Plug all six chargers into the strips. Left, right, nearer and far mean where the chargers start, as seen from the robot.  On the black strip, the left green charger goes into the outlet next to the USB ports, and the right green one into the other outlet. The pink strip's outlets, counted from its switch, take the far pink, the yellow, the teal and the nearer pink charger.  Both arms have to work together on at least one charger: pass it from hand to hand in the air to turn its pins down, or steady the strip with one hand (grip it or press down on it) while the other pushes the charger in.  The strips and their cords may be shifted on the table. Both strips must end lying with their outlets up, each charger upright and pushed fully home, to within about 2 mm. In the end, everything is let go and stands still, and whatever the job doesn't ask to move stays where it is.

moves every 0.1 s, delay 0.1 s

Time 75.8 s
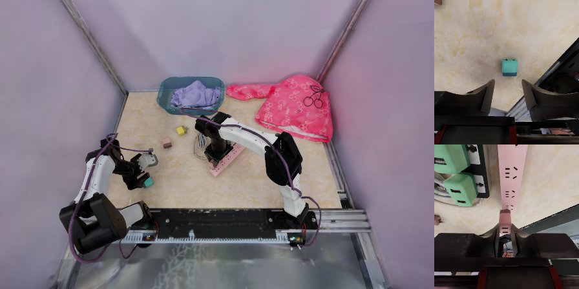C560 R493692338502600499573498432027 L410697322530594516549499413065

R501499501
hold
hold
hold
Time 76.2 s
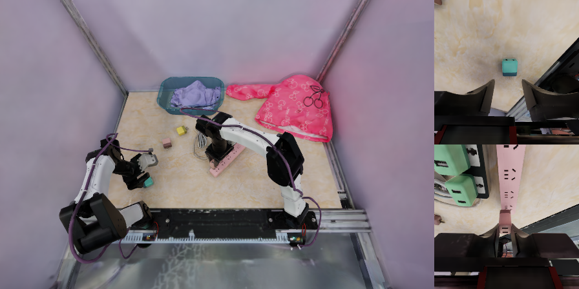C560 R493691338502600500573499432027 L410697322530594516549499413065

L505507501
L511513502501501500500
L511513501
L506515502
L499514504
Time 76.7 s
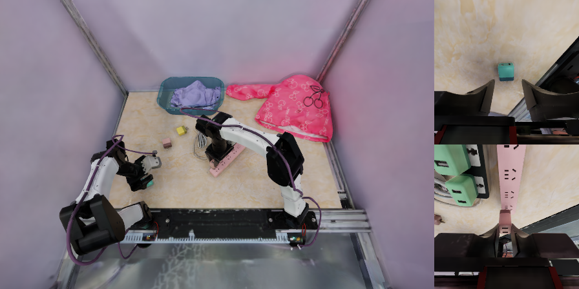C560 R493691338501600500573499432027 L413700321531594514546498411065

L498516504
L498515503
L498513503
L499513503
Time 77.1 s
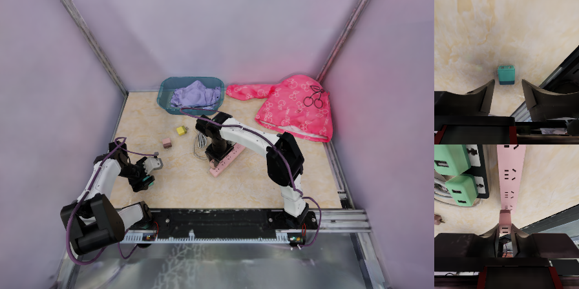C560 R493691338501600500573499432027 L413704322530594515546500411065

L499513502
L499513502
L499513502
L499510502
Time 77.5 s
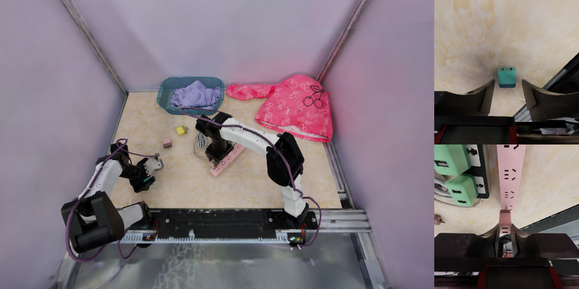C560 R493691338501600500573499432027 L413707322530594516546500411065

L499507501
L499505501
L499504500
L499504500
